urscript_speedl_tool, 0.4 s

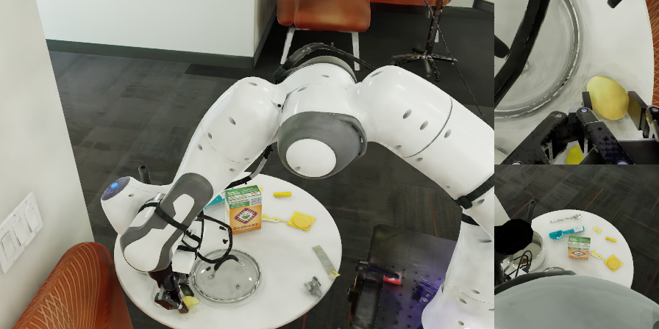R -141 946 754, 35 94 -5, -20 2 -98, 41. Camera 973, 0 59 81, 100 0 0

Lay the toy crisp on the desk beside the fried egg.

speedl(in_tool([-0.001, 0.000, -0.001, 0.00, 0.00, 0.00]), a=5)
rq_move(253)
